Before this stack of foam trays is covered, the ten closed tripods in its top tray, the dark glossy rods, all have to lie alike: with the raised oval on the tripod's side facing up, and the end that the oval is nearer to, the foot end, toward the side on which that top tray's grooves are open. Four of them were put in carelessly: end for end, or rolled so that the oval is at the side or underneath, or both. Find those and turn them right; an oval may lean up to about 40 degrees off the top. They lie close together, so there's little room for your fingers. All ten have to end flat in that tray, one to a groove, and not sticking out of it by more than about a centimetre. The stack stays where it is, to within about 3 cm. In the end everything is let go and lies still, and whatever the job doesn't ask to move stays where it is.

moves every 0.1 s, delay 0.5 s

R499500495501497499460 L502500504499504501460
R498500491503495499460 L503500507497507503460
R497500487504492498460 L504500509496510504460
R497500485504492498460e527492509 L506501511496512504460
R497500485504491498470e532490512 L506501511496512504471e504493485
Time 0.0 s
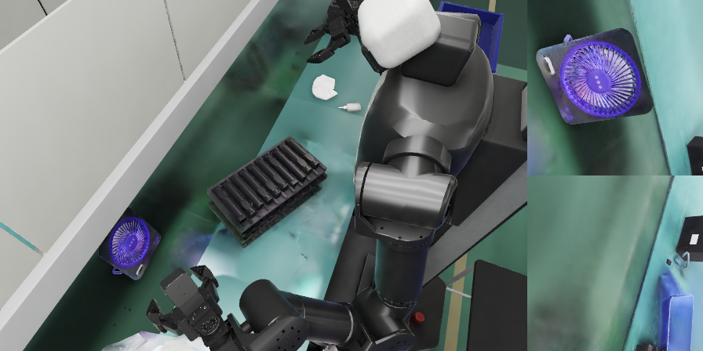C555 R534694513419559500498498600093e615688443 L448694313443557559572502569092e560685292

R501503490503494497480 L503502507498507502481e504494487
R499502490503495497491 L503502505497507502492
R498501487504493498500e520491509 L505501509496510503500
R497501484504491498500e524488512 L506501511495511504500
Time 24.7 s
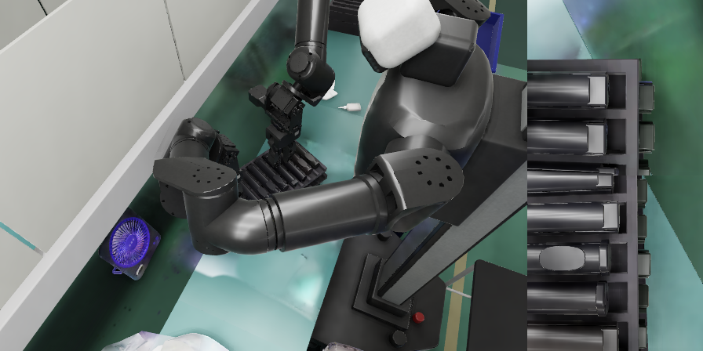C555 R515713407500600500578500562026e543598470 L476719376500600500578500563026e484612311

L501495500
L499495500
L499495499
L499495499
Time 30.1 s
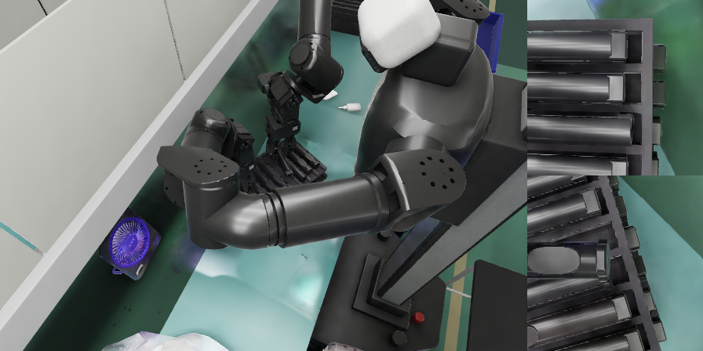C555 R514706409499600502598500521025e542604470 L485713380500600500578500563029e484608311

R492486506504601499490e513462514 L502500501
R485485515508613498490e520474526 L502500501
R482486525510622495490e527488536 L502500501
R486490534511625492490e531501540 L502500501
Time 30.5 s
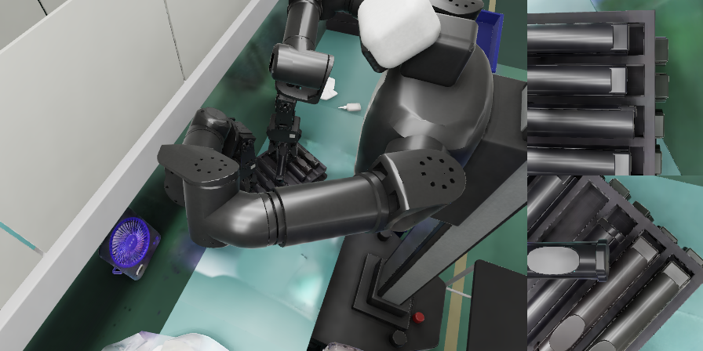C555 R517709405501600496597499478025e539614468 L486713380500600500578500563029e484608312

R495495539510618488490e530511538 L502500501
R507499538509591487490e523512528
R515502533506583486490e518518520
R517503525505561489490e512515513
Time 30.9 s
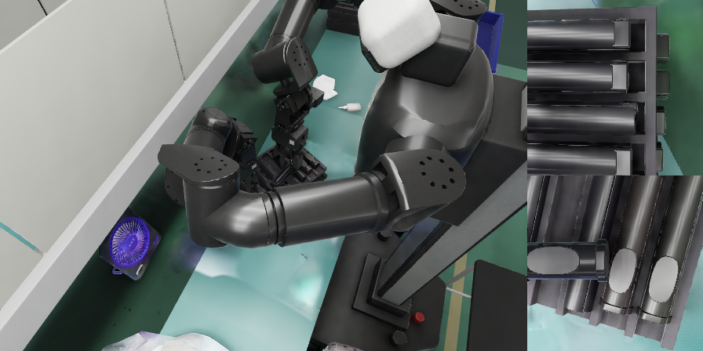C555 R516707397496599487564493424025e542610471 L487713380500600500578500563029e484608312

R516502515503555492490e506519507
R511501505500550496490
R507500498499529499490
R505499495499509500490
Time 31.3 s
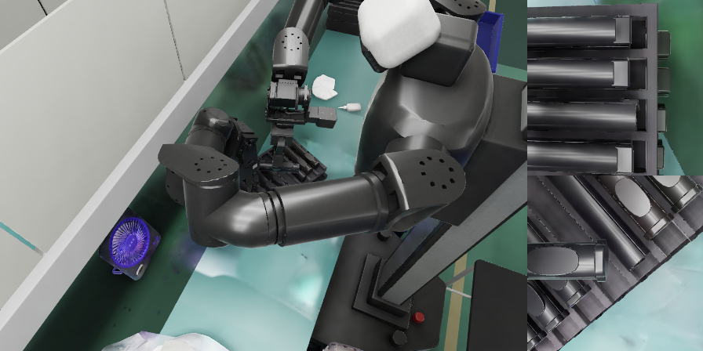C555 R510705402493600495486494401025e547611478 L487713380500600500578500563029e484608312

R502499497
hold
hold
hold
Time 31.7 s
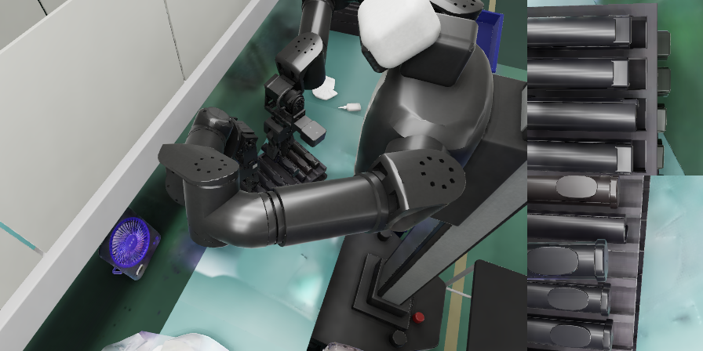C555 R514706408500600501424500435025e549617480 L487713380500600500578500563029e484608312

hold
R500505500
R500511500
R500516502
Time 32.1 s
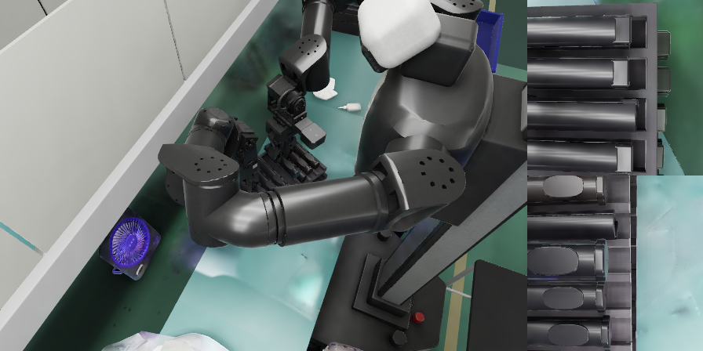C555 R515706407500600500422500438025e549619480 L487713380500600500578500563029e484608312

R501517502
R501516502
R501516501
R501515501
R501513501
R501511500
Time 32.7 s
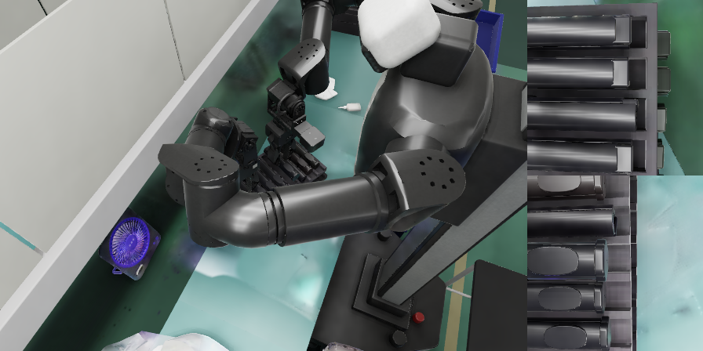C555 R514710407499600500421499438025e549620479 L487713380500600500578500563029e484608312

R500509500
R501507500
R500504500500499499514
R500502500
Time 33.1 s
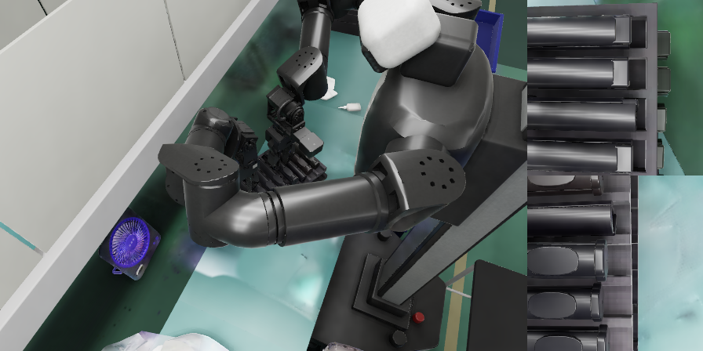C555 R514716407499600500421499438025e549623479 L487713380500600500578500563029e484608312

hold
R501501500500500500495
R501495501500500500493 L503500503
R502489501500500500494 L506500505
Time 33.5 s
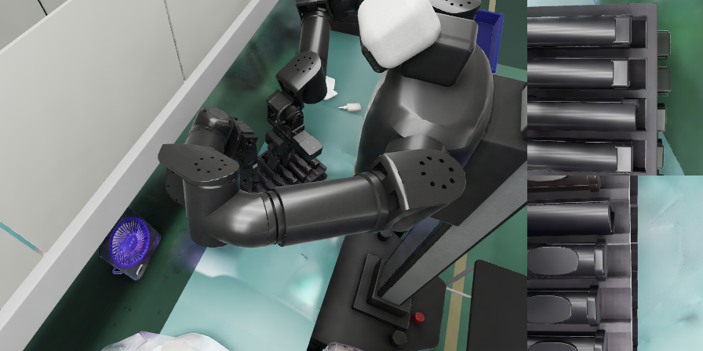C555 R514719407500600500422500438026e549624479 L487713380500600500578500563029e484608312

R500484501e505498505 L508500506
R499484501499500502500e505498506 L507500505
R499485500 L507500505
R503487503496499504500 L509500507
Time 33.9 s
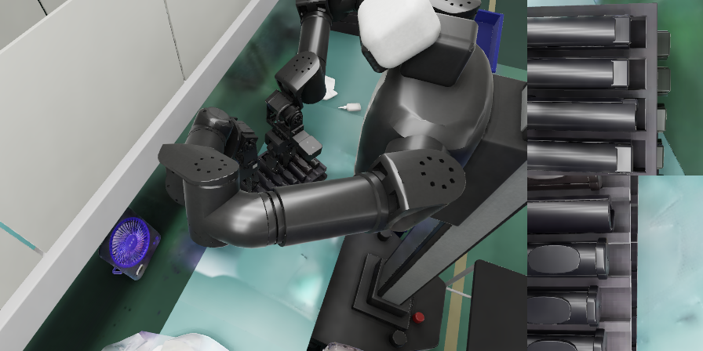C555 R514719407500600500422500437033e549624479 L487713381500600500578500563029e484608312

R504489505493498507500 L511500509
R505494505495498504500 L508500505
R506495505495498505513 L507500505
R506493506492497508513 L509500507
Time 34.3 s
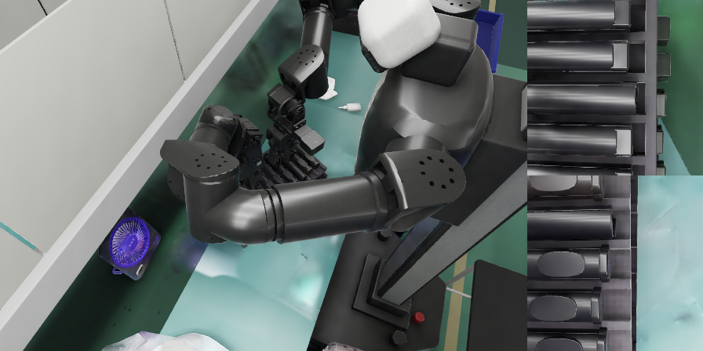C555 R515714408500600499422499437028e551623481 L490713383500600500578500563029e484609314

R507495506495498504510 L508500506
R506495507495499504500 L508500506
R507492506492498507500 L509500507
R506495507495499505500 L508500505
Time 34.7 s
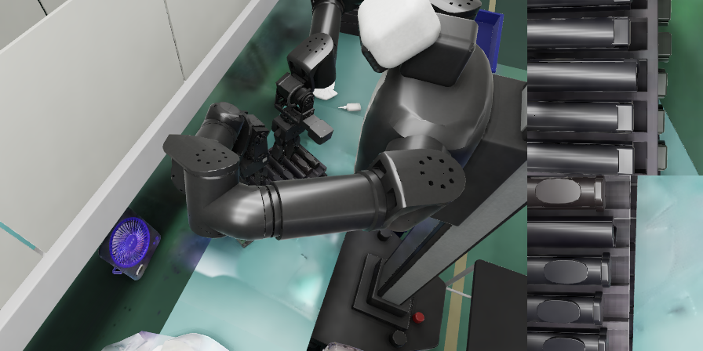C555 R516710409493599491424489436030e558622487 L493713385500600500578500563029e484609316

R507495506495499505500 L507500505
R507493506492497507500 L509500507
R506496507495499504500 L508500506
R505496507495499505500e532504507 L508500506
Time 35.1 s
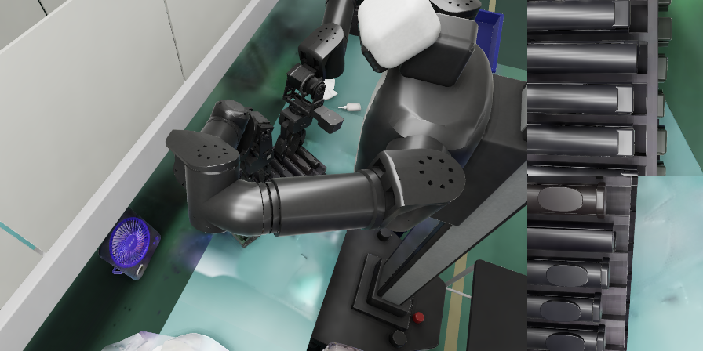C555 R519707411483596479428474435041e571621495 L497713389500600500578500563029e483609319

R507492506492497508500e544503508 L509500507
R506496507495500504500 L507500505
R506496506495500504500 L507500505
R508493505492497507500 L509500508
